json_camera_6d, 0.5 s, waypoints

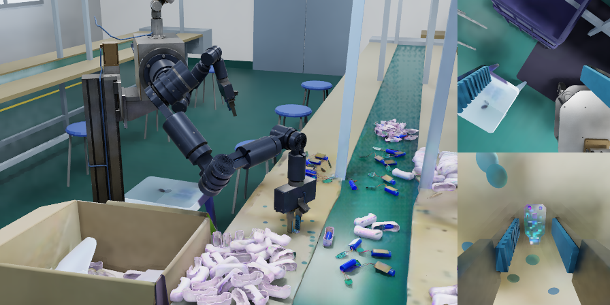R 218 250 1760, 0 94 35, -74 24 -63, 32. L 17 -206 2603, 27 88 40, 23 35 -91, 91. Base. Camera 852, 0 -94 -34
{"right": {"position": [0.218, 0.250, 1.760], "rotation": [0.677, 0.257, -0.690, -0.736, 0.238, -0.634], "gripper": 0.032}, "left": {"position": [0.017, -0.206, 2.603], "rotation": [0.937, -0.333, 0.105, 0.227, 0.351, -0.908], "gripper": 0.091}, "base": [0.000, 0.000, 0.000]}

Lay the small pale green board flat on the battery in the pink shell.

{"right": {"position": [0.217, 0.251, 1.760], "rotation": [0.669, 0.254, -0.699, -0.743, 0.231, -0.628], "gripper": 0.018}, "left": {"position": [0.017, -0.206, 2.603], "rotation": [0.937, -0.332, 0.105, 0.226, 0.352, -0.908], "gripper": 0.091}, "base": [0.000, 0.000, 0.000]}
